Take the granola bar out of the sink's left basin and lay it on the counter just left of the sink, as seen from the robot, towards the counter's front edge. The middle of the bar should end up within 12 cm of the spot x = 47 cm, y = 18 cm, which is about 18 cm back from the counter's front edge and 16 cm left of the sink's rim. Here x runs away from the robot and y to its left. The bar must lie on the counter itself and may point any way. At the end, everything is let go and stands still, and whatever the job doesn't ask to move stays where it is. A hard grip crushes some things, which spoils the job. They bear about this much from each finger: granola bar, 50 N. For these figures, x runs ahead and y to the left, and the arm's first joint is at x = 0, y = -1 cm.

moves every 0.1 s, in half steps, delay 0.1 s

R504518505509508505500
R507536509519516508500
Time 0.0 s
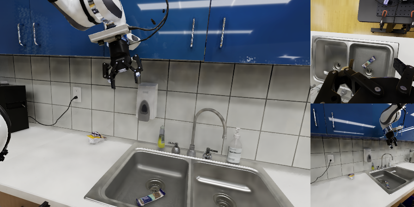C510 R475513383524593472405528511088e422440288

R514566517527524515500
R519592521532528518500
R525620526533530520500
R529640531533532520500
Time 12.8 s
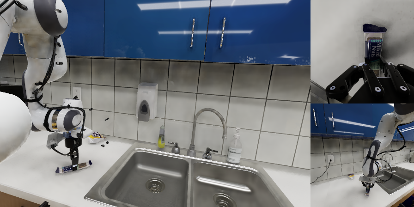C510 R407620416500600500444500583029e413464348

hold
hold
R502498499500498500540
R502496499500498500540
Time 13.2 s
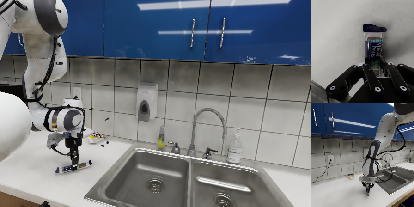C510 R407620416500600500444500583029e413464348

R502496499500500500540
R502496499500500500540
R502484499500500500540
R499474498500500500534
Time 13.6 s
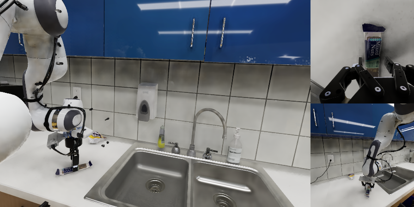C510 R407620416500600500444500583059e413464348

R499444496500500500525
R499420493502500499517
R499390486502500499508
R501368476
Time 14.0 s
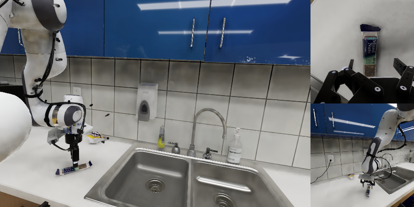C510 R406614418499600499444500583088e414460344

R503368465
R504374456
R507402457
R506428459501500494500
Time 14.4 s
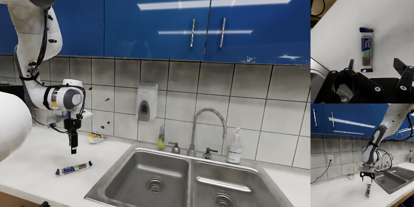C510 R405596416497600499443499582088e416451333

R508460468501502494500
R510484477502502493500
R512496483501502492500
R512502486501502492500
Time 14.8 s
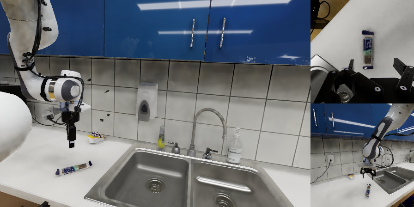C510 R404589414497600499443499582088e417447325

R510502490502502493500
R510500490502502493500
R507500492502502496500
R503498495
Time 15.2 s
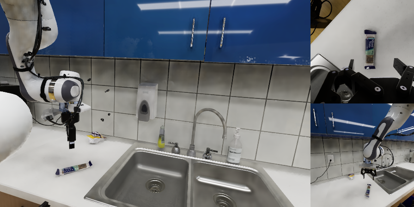C510 R405589412499600499443501582088e417447325

hold
hold
R501500504
R501502504
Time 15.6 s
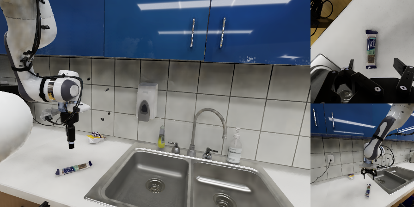C510 R406589411500600499444501583088e417447324

R501502504
hold
hold
hold
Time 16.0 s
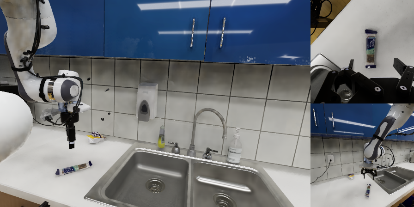C510 R406589412500600500444500583088e417447324

hold
hold
hold
hold
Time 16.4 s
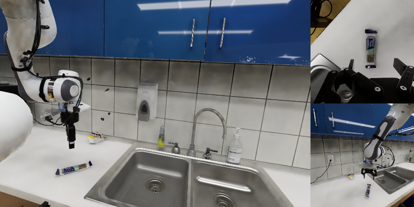C510 R406589412500600500444500583088e417447324

hold
hold
hold
hold
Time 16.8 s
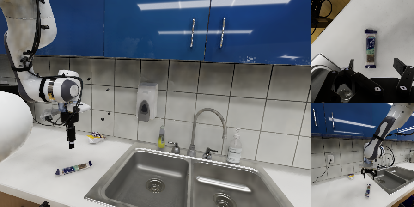C510 R406589412500600500444500583088e417447324

hold
